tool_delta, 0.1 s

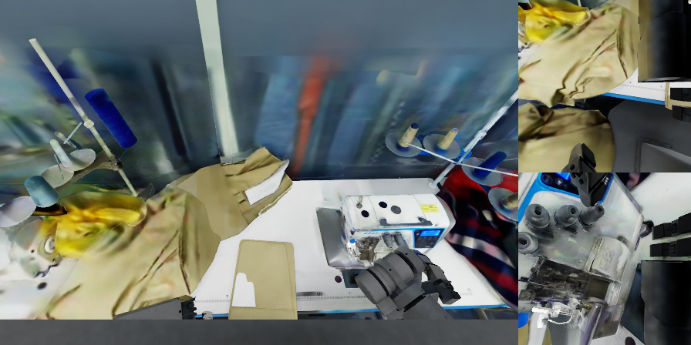R 445 754 267, 10 24 97, 37 -91 19, 97, tips -104 -23 158, -160 -127 151, -139 -150 153, -51 -80 43, -35 -101 41. L -232 701 61, -51 85 17, 49 12 87, 139, tips -106 18 159, -183 167 132, -160 190 133, -47 83 40, -29 104 40. Base. Camera 853, 0 76 65, 100 0 0

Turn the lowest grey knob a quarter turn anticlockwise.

R496501502497499484497t500500500i499499500m499499500r500500499l500500499 L500500500500500500499t500500500i500500500m501499500r500500499l500500500 B500500500
